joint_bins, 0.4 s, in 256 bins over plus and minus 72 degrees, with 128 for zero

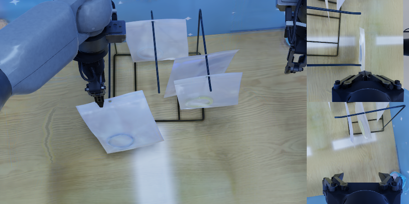R joints 85 56 -145 82 61 -13 -66, 503 -396 357, 0 1 -100, 98 -21 0, 88. L joints -53 -89 111 -63 -64 32 77, 472 26 272, -34 0 -94, -94 3 34, 2. Camera 100 -44 1328, 32 -5 -95, -14 -99 0

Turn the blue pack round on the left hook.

128 128 128 128 128 128 128 255 126 129 128 124 127 129 126 0
